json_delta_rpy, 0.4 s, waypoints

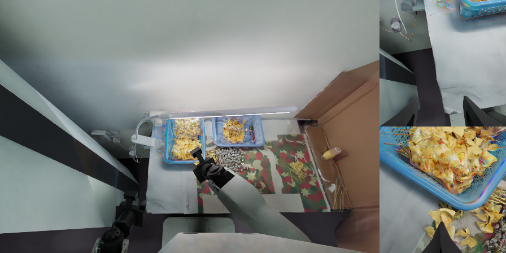R 388 19 119, 42 29 -86, 56 -83 -1, 0. L 230 275 152, 63 -11 -77, -16 -99 0, 49. Base. Head 0 63. Camera 160 61 979, 45 0 -89, 1 -100 0

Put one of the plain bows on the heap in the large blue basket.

{"right": {"position": {"x": 36.9, "y": 25.9, "z": 0.8}, "rotation": {"roll": -0.2, "pitch": 0.1, "yaw": 3.0}}, "left": {"position": {"x": 0.0, "y": 0.0, "z": -0.3}, "rotation": {"roll": 0.0, "pitch": -0.1, "yaw": 0.0}, "grip": 0.55}}
